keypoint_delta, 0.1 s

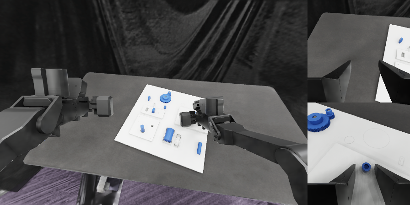R 193 523 362, -10 65 75, 99 0 14, 29. L -224 362 301, 2 66 75, 100 0 -2, 43. Camera 555, -1 77 64, 100 1 0

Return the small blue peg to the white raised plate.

R501497500505498502496498501 L500500500505501500496500500
